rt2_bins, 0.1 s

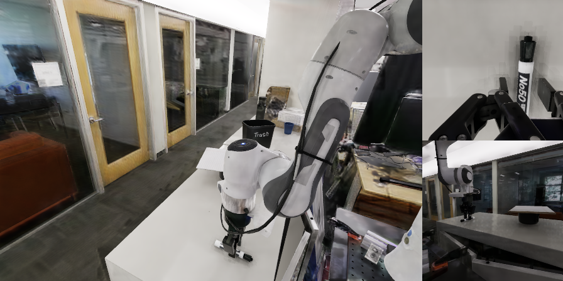R 443 183 20, -2 1 -100, -9 100 1, 42. Camera 275 600 565, 49 -77 -40, -84 -55 3

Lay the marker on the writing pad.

0 128 128 128 128 128 128 134
